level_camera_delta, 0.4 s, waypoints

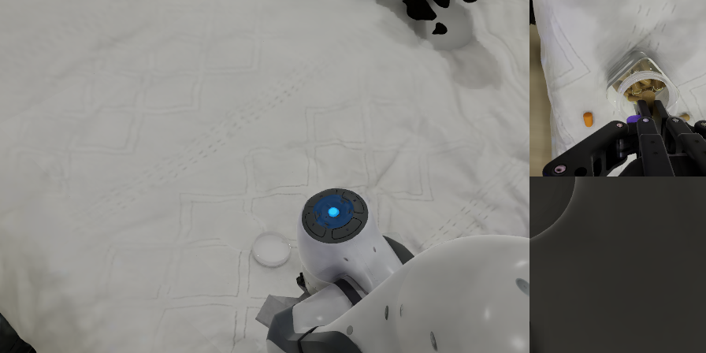R 115 878 420, 13 98 13, -81 3 58, 9. Camera 1011, 0 79 61, 100 0 0

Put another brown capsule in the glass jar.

R503525505500500499492
